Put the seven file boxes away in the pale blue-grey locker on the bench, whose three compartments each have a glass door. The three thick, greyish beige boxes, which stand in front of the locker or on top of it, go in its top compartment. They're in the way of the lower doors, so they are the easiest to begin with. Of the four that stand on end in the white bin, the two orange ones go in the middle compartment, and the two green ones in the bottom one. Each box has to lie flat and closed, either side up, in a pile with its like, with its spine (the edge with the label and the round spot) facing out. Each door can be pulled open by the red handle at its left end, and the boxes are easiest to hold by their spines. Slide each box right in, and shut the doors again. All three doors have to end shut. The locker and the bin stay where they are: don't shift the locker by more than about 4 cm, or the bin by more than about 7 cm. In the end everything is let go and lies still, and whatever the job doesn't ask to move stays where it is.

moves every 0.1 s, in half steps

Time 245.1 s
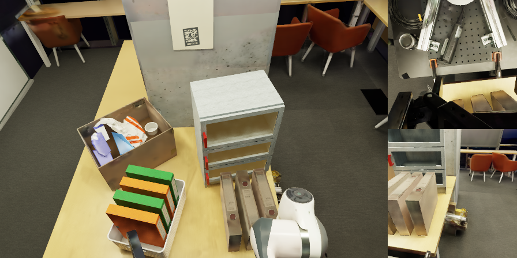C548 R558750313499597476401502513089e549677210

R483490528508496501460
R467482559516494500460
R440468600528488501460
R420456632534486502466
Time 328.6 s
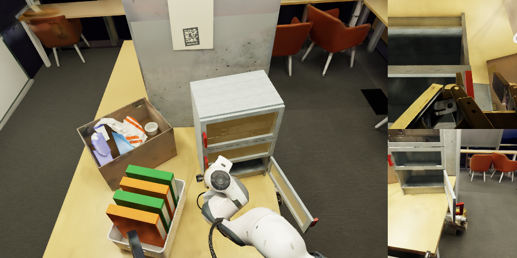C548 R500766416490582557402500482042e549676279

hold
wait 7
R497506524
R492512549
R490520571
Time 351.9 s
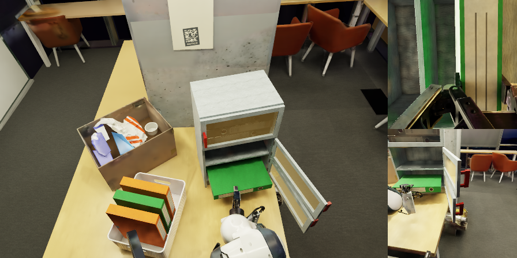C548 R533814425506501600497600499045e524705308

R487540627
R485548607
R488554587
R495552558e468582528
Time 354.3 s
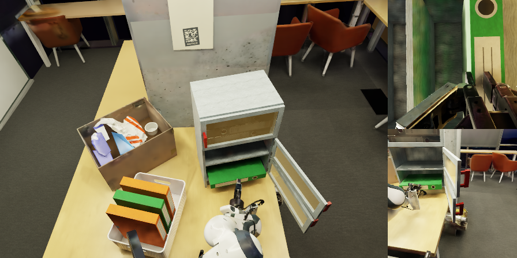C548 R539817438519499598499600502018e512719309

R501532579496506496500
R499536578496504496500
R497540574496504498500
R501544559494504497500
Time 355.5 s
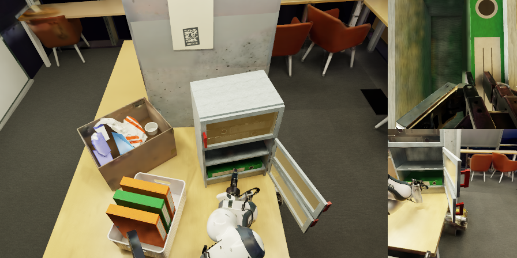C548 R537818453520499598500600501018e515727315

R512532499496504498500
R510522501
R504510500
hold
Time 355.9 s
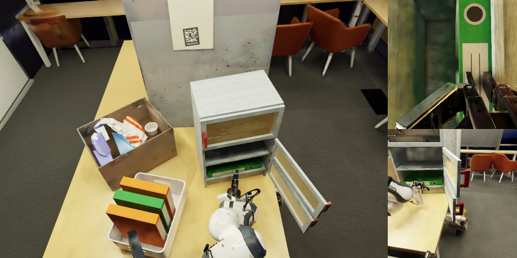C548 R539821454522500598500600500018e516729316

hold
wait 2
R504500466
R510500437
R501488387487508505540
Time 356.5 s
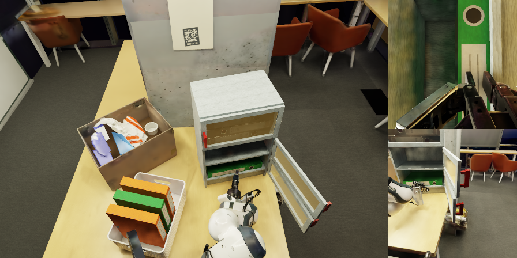C548 R539822451522501598501600499020e516727315

R492474348477518509540
R464436331460528515540
R442408324445534520534
R429388333433530524525
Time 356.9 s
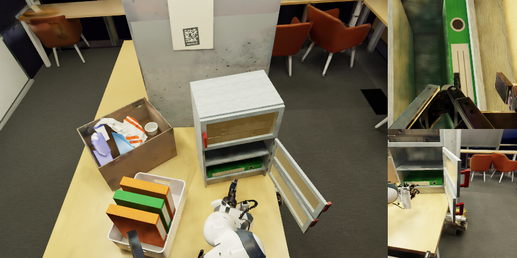C548 R533819433535521591494598480053e514711306

R428380340426526530516e590296372
R439384354428516534507e609324382
R448394363429510536500
R454410376435500537500
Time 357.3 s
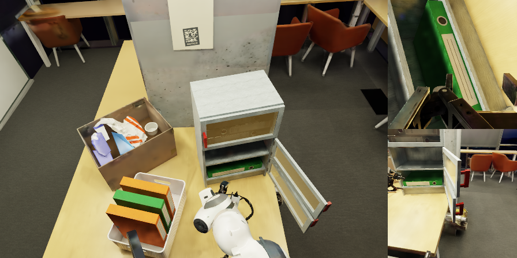C548 R520803417536557573475582449065e524689291

R457424384439496537500
R458438394447492538500
R459448401451488537500
R460458409457486537500
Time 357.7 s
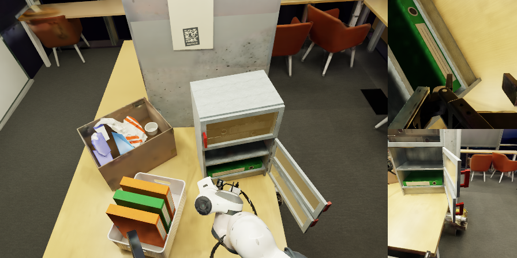C548 R511792407520581556462559428065e536679282

R464466413463484538500
R465474421467484540500
R464480427471484541500
R463486435475482541500
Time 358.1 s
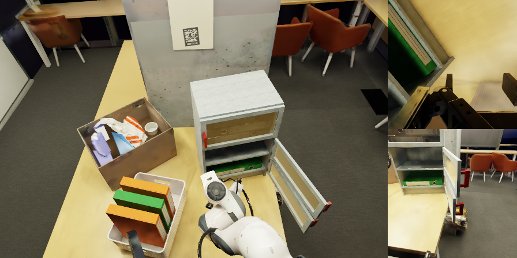C548 R503786400496590543458537417065e541675276

R461490441479482542500
R458498445483480544500
R456502446484480546500
R450508450486478551500
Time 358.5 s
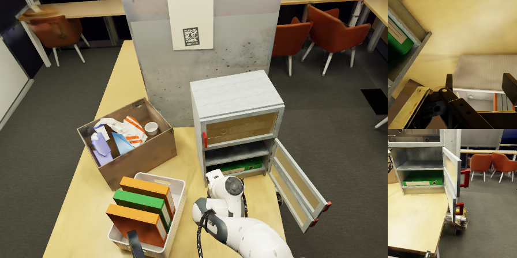C548 R497784397473589536458523412065e543675275

R443510455487476555500
R430512465494474564500
R418514476498474570500
R403528488505476575500
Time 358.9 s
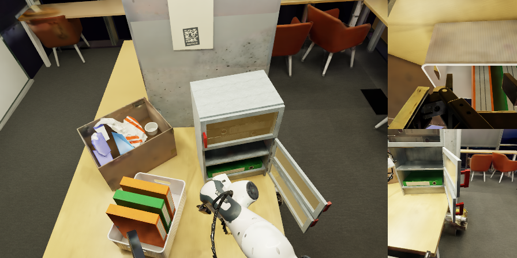C548 R486784392438573529465507407065e544676278

R389538499509476576500
R376552511510482566500
R367560520510484554500
R376556524506490535500
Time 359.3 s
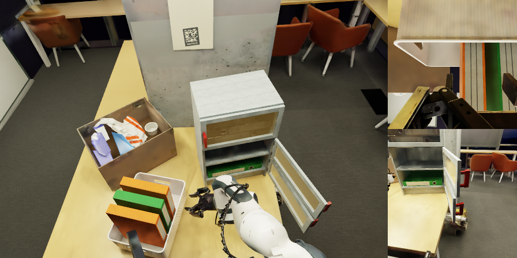C548 R469790394416548526471502404065e544682289

R389550523502492520500
R413536518499496510500
R432526512497496506500
R457520505
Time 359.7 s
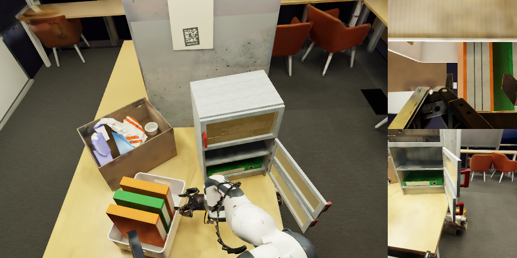C548 R457795397413542525473502404065e541689298

R476516499
R489516495
R493514491
R493514487
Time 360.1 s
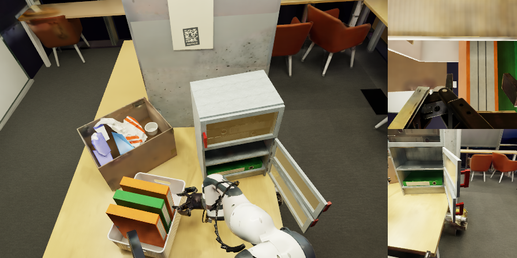C548 R455795398412541525474502404065e540690300

R493514487
R493514487
R497510490
R501506492
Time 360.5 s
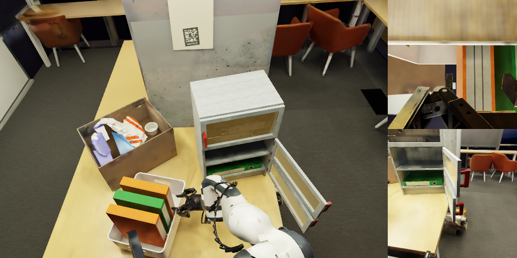C548 R454796397412542524474501403065e540691300

R502502496
R504500496
R502498496
R502498496
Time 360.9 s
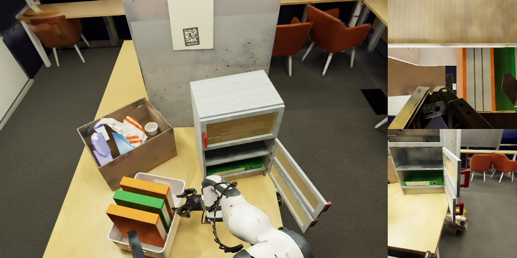C548 R454797397413542524474501404065e539691300

R500496496
R500496496
R500496496
R500496496
R500496496
R500496498
R490494501
R481496504
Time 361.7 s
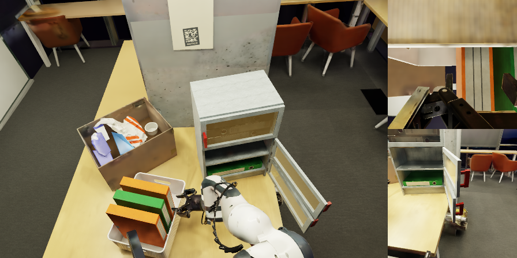C548 R454797397413542524474500404065e539691300

R467498508
R458498513
R448500518
R437504521
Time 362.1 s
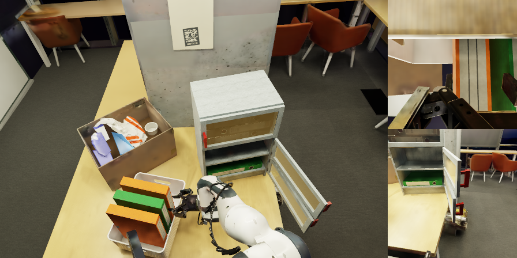C548 R449795396412542523475500403065e537691299

R451508522
R465514522
R481516522500502500494
R491514521500502500494
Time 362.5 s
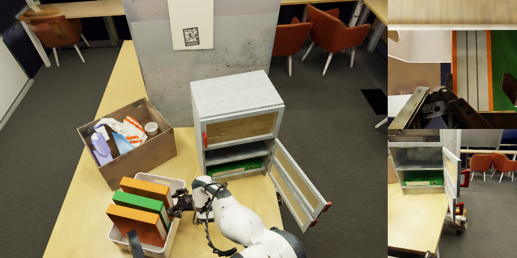C548 R445795396413543523475500403065e535691300

R493514521500502500460
R492512519500502500460
R490512517500502500460
R491508511500502502460
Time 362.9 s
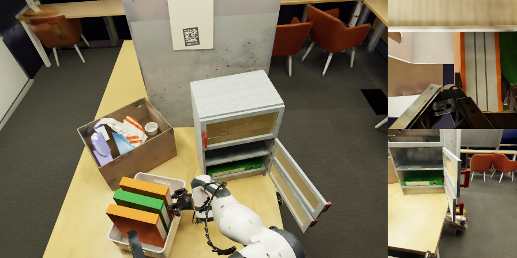C548 R444796398413543524474500404045e535692301

R495508505502500500460
R498508504502500500460
R500508502502500500460
R500508502
R500508502
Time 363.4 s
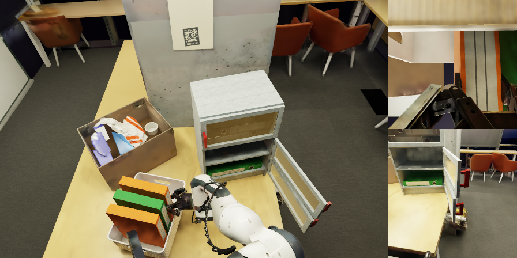C548 R443796399413542524473500404045e535693301

R502508502
R502508500
R502508500
R502508500
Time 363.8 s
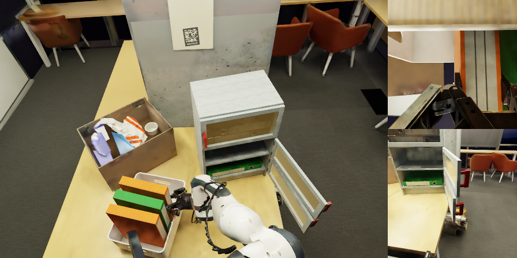C548 R443796399413542524473500404045e535693302

R504508500
R504508500
R506488501
R508470501
R510428501
R510388499
R508334497
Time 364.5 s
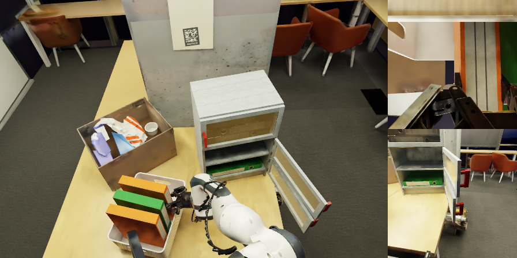C548 R443792400413543525473502404045e535692300

R505292491
R506270487
R508266481
R525276477495498495490
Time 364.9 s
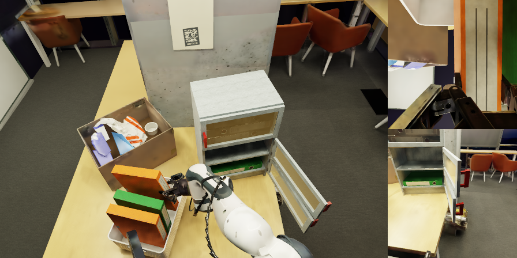C548 R443764402413542526473503404045e538683290

R541288473491496489490
R586318472485494474490
R626344471478494463490
R661384467472498448490
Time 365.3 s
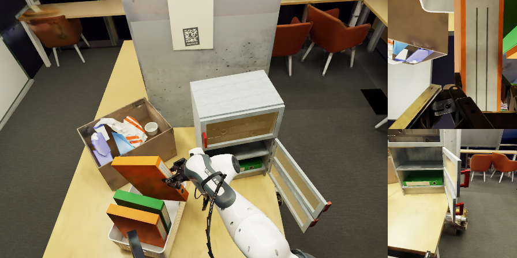C548 R454740402419555521477503403045e542677279

R679414465467504440490
R676450462464514433490
R666474461464522429490
R643508463466534430490
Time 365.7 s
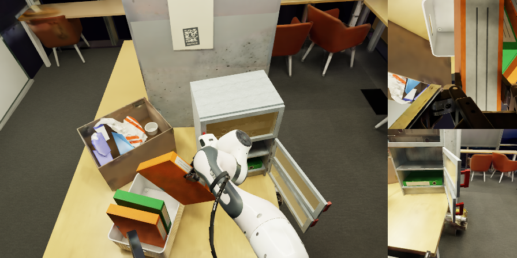C548 R479735400444582515473499404045e545674274

R625532464470544432490
R605552464476552435490
R593562461481558437490
R586568454487562436490
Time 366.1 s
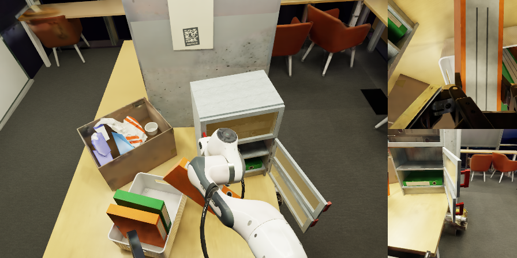C548 R492746397477596513453501412045e544674274

R585570450491562437490
R587568444498562433490
R590562440502562432490
R594558441510558429490
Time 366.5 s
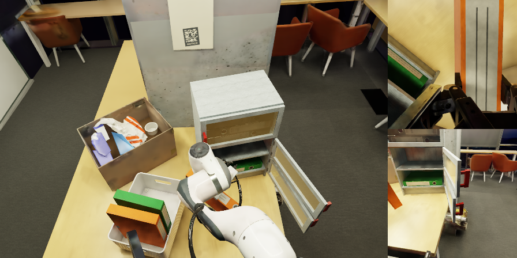C548 R501760391513598513435518426045e541675274

R597554443517552427490
R601552447531540427490
R604550452541528426490
R602540458552508434490
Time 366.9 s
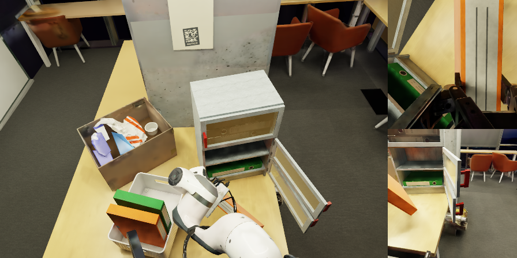C548 R510773386548586520437549439045e538676275

R597532459559492441490
R587516464564476451490
R579504463565466457490
R571486464567460464490
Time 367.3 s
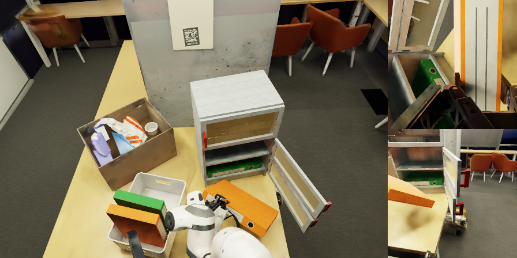C548 R517783384562565544459575448045e536675273

R564474467566456468490
R561464479568452474490
R559458491567450478490
R563452510567448482490
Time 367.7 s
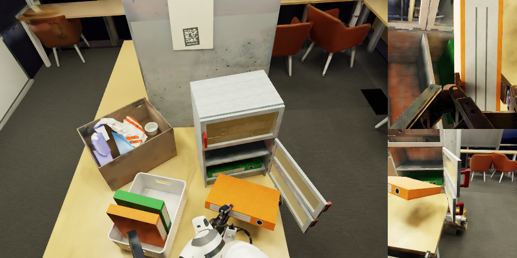C548 R523787382554538575485592463045e538674270

R570446522566448484490
R574444535560454489490
R575448543553460494490
R562452542542472499490
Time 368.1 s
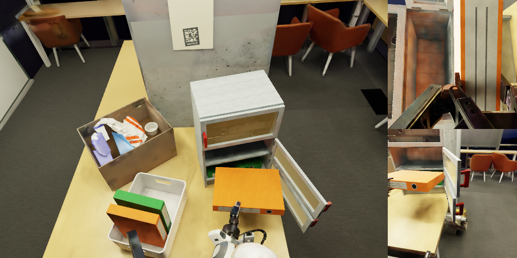C548 R533787387533513594502599486045e540674273

R548454536536478504490
R529452524530486506490
R522448515526494505490
R519446508521498507490
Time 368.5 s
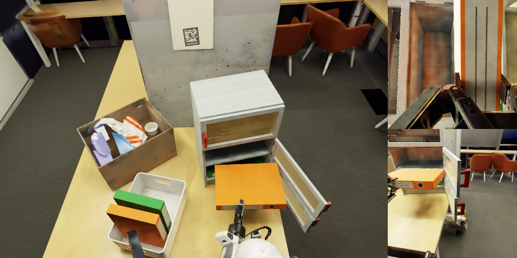C548 R535788390526508596503600491045e540676276

R519444506519500506490
R519444506519500506490
R519444506519500506490
R518448504518500504490
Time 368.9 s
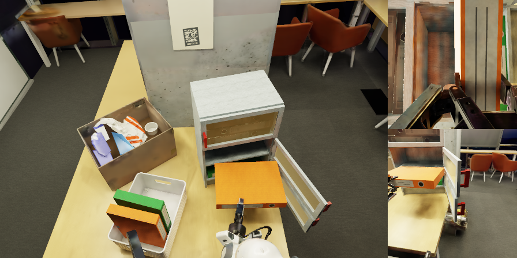C548 R536785391525504597501600496045e540676276

R516458502512500501490
R514470498508500501490
R510480497
R508486497
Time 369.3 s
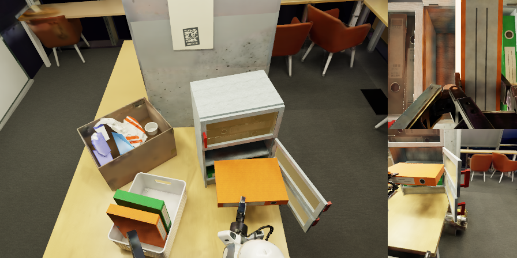C548 R537782391525500597500600500045e541675275

R504492498
R502496500
hold
hold
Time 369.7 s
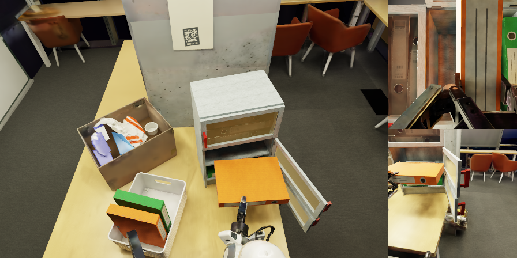C548 R538780391525499597500600501045e542675274

hold
R498502500
R498502500
R498502500
R498502500
R498502500
R498502500
R498502498498496500490
R501502494498492500490
R501502488498490500490
R502502484498488500490
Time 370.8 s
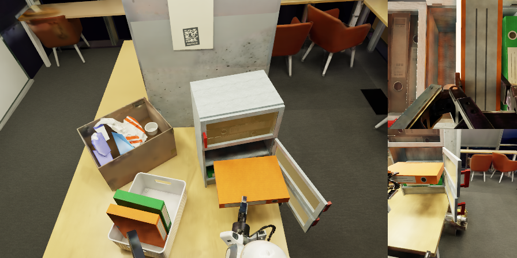C548 R539780391522499597502600501045e542674274

R500500480498486502490
R500500480500484502490
R500498480500484504490
R502498480500486504490
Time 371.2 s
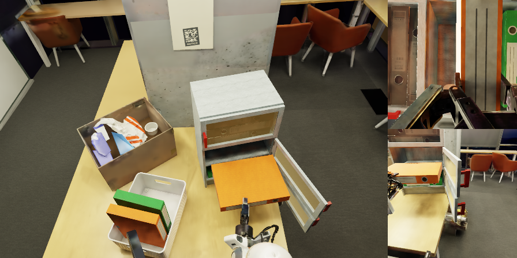C548 R539781389515499599503600501045e544674272

R500498484500490504490
R497496488500494504490
R497496492
R495498493
